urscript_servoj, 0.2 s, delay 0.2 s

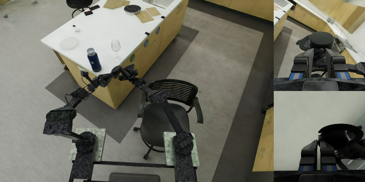R joints 33 64 -34 152 111 -38, 432 92 358, -13 42 90, -9 90 -43, 5. L joints 5 -7 47 60 -60 -73, 400 161 343, 71 -70 0, -59 -59 55, 27. Camera -177 -20 1112, 51 1 -86, 2 -100 0
servoj([0.5812, 1.1084, -0.5977, 2.6571, 1.9348, -0.6573]) # right
rq_move(238) # right
servoj([0.0890, -0.1146, 0.8209, 1.0441, -1.0499, -1.2785]) # left
rq_move(157) # left

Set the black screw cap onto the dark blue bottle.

servoj([0.5819, 1.1080, -0.5981, 2.6574, 1.9332, -0.6562]) # right
rq_move(255) # right
servoj([0.0793, -0.1145, 0.8232, 1.0309, -1.0537, -1.2628]) # left
rq_move(255) # left
